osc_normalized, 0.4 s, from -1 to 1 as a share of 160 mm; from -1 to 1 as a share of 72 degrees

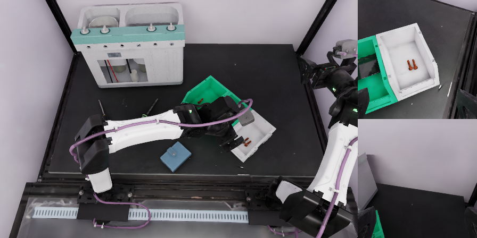R 335 -353 404, 95 26 -19, 26 -96 -1, 86. L 188 -144 215, 27 -64 -72, -92 -38 0, 86. Camera -176 22 955, 47 3 -88, 4 -100 -1

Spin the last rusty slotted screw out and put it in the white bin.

done
